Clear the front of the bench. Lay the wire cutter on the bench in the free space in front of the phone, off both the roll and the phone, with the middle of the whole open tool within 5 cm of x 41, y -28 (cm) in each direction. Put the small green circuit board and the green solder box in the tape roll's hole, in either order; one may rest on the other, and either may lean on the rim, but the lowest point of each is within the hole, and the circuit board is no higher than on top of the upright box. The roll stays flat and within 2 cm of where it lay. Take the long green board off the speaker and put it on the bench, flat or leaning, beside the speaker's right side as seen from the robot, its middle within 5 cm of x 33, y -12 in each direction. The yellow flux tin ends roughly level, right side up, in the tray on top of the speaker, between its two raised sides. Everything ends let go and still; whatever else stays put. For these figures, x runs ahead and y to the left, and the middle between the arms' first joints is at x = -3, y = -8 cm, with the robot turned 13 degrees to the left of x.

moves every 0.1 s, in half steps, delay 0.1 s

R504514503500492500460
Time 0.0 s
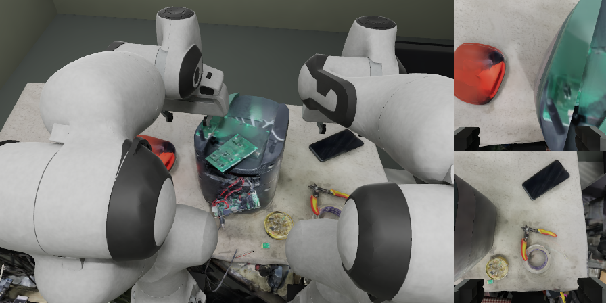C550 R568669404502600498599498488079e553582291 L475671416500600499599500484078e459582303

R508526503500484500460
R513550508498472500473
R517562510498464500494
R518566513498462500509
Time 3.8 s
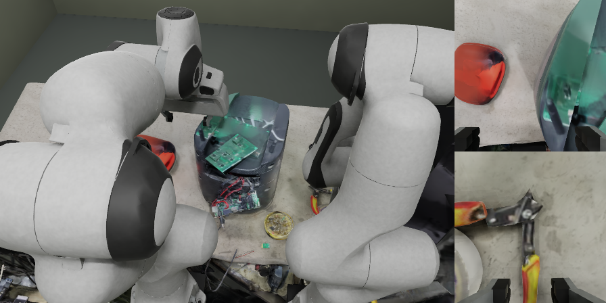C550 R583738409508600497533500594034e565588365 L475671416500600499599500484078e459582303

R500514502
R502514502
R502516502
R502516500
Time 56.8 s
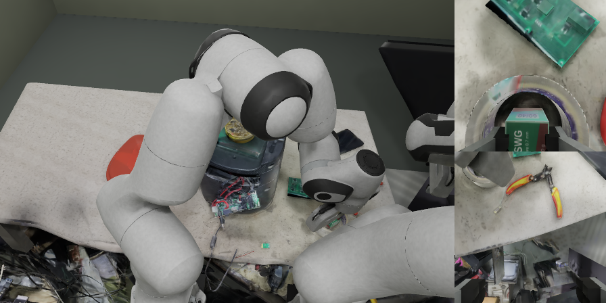C550 R630701395500600500532500595077e590585304 L573737386494599509586501552024e508596365

L500504500502498500516
L500502500500500500510
hold
hold
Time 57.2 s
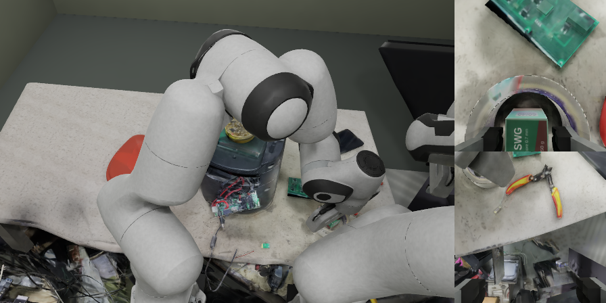C550 R630701395500600500532500595077e590585304 L573738386494599510585500552040e508597365

hold
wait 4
L496480497
L493458495502502500500
L466458483508508503500
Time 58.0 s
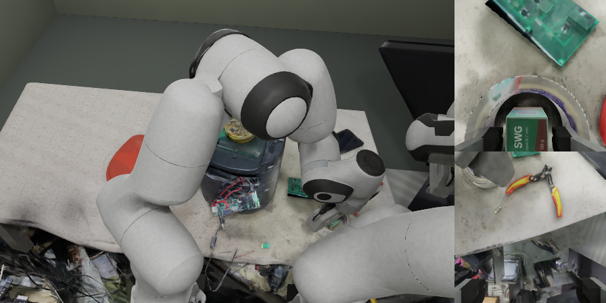C550 R630701395500600500532500595077e590585304 L573736385494599509586500552040e507596365

L441476472512514504500
L431502462512516504500
L436506467512516502500
L439502473514516502500
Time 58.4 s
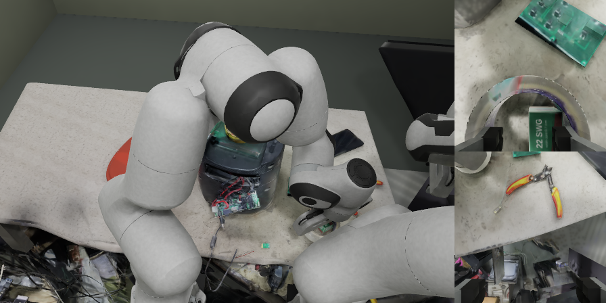C550 R630701395500600500532500595077e590585304 L563733379492598516590500543040e502590359

L437500473512516502500
L433502477512514502500
L432502480512514502500
L432506480512516502500
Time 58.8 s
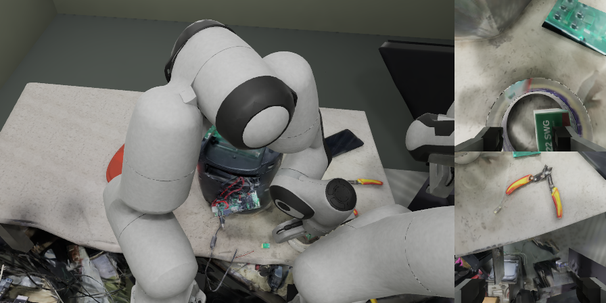C550 R630701395500600500532500595077e590585304 L550734374492597525595499532040e499587354

L428510480512516504500
L451510487506508503500
L461506493506506501500
L470500498508510499500
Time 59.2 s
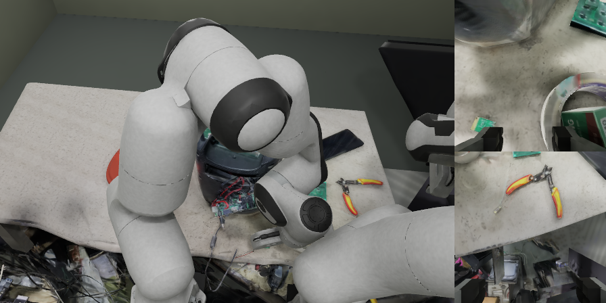C550 R630701395500600500532500595077e590585304 L538736371493595531597500523040e498586352

L453502491508510501500
L475498494504504501500
L482500498504504501500
L480500497506506501500
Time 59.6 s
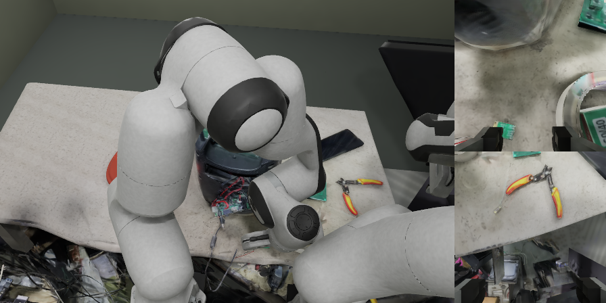C550 R630701395500600500532500595077e590585304 L532737370494594534598500518040e497585352

L475502494506504501500
L477502495504502501500
L486498500502504498500
L486498500
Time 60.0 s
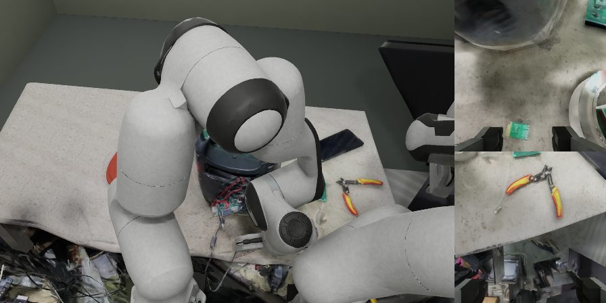C550 R630701395500600500532500595077e590585304 L528738369494593537599500515040e497585351

L484498500504502501500
L486496500504504501500
L492496499
L496496497
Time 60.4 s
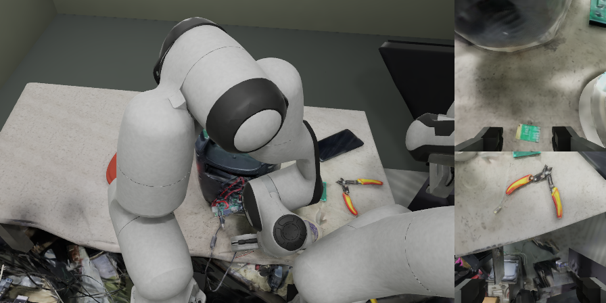C550 R630701395500600500532500595077e590585304 L526738368494592538599501512040e496585351

L500496500
L500496502
L500496502
hold
hold
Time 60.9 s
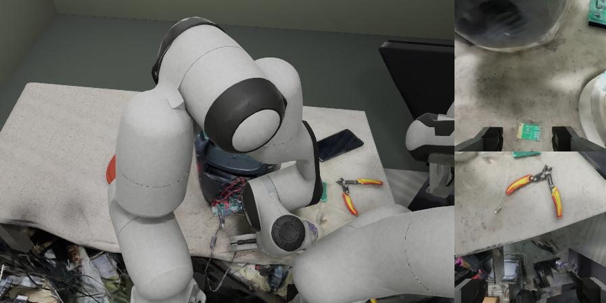C550 R630701395500600500532500595077e590585304 L525738368495592539599501512040e496585351

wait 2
L502506502500502500500
L501512504500504500500
L503518505500504500500
L503520505500504500500
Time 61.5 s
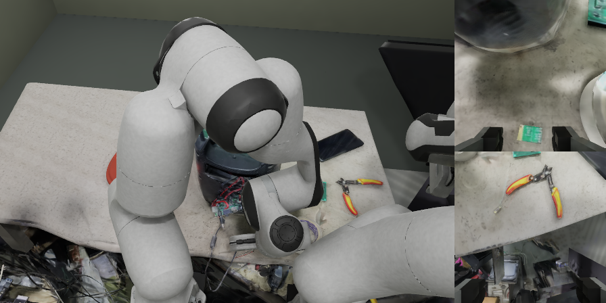C550 R630701395500600500532500595077e590585304 L525738369496592539599500510040e497585352

L503518506
L503516506500504500500
L501514504
L502510502
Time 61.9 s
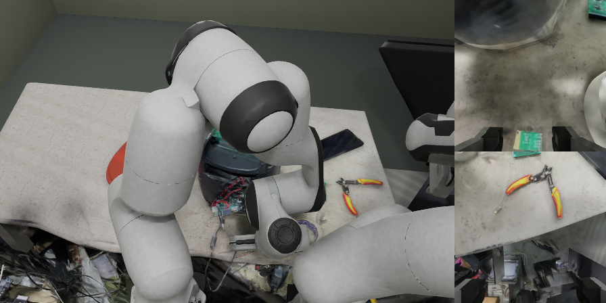C550 R630701395500600500532500595077e590585304 L526742370497592540600500508040e501587353

L502506500
L502504500
L502506500
L500506500
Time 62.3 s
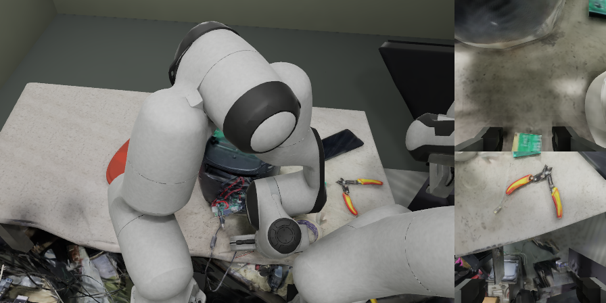C550 R630701395500600500532500595077e590585304 L526742370497592540600500507040e502588354

L502506500
L502506500
L502506500
L500506500
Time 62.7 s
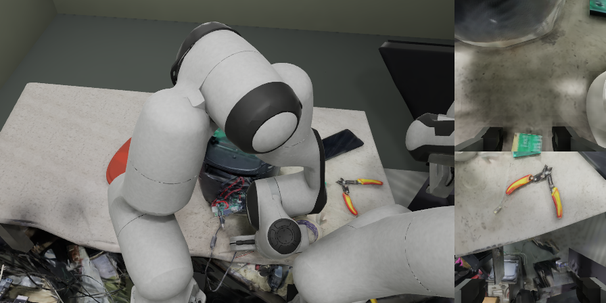C550 R630701395500600500532500595077e590585304 L526743370497592540600500507040e502589354

hold
L500504500498500500495
L500504500498500500495
L500504498498500500495
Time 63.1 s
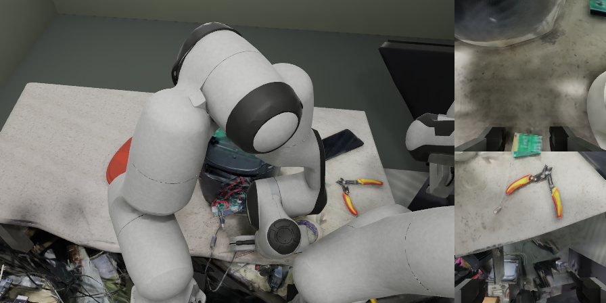C550 R630701395500600500532500595077e590585304 L526743370497592539600500507033e502589354

L500504498500500500495
L500504500500500500495
L500504500500500500495
L500500500500500500495
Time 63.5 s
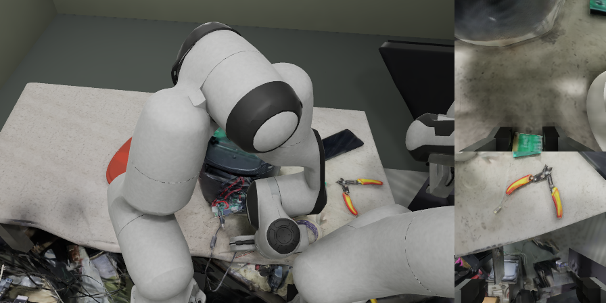C550 R630701395500600500532500595077e590585304 L526743370497592539600500507024e502589355

L500500500500500500495
L502500500500500500495
L502500500500500500495
L502500500500500500495
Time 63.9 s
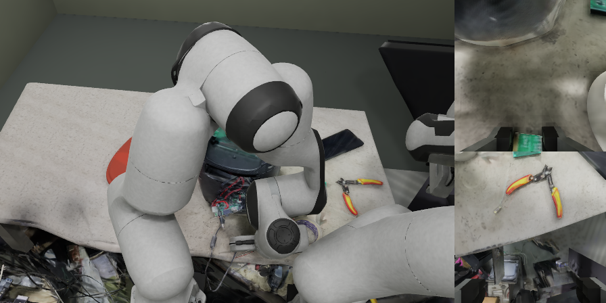C550 R630701395500600500532500595077e590585304 L526743370497592539600500507023e502589355

L502500500500500500508
hold
hold
hold
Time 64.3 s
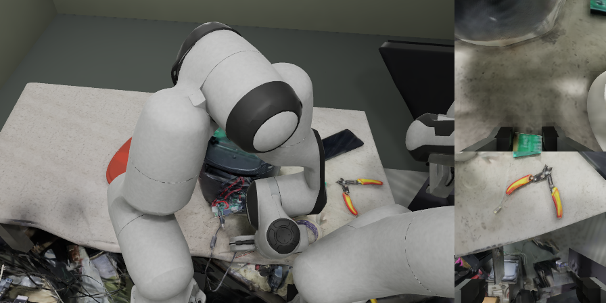C550 R630701395500600500532500595077e590585304 L526743370497592539600500507023e501588354

L504478499498504500500
L508458497498506502500
L531452506496508499500
L548464515496508499500
L562482521496508501500
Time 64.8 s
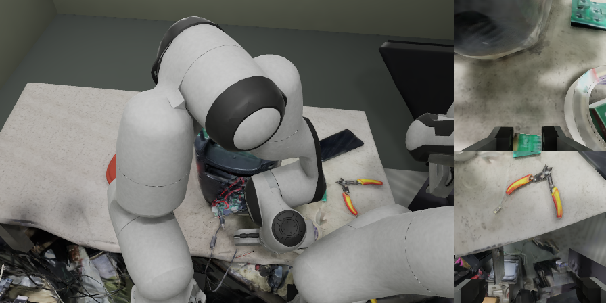C550 R630701395500600500532500595077e590585304 L531736371499593538600500502023e496585352

L560486520496508501500
L560484518496510501500
L560482518496510499500
L560484520494508501500
